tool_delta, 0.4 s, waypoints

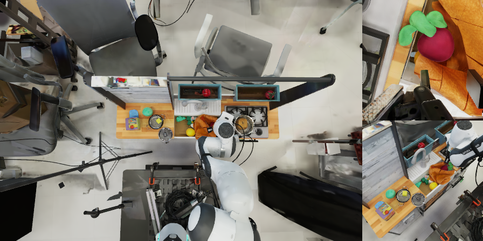R 227 1101 77, 9 99 12, -95 12 -30, 43. Camera 1308, 0 99 10, 100 0 0

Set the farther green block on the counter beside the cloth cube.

R440641533510496507500
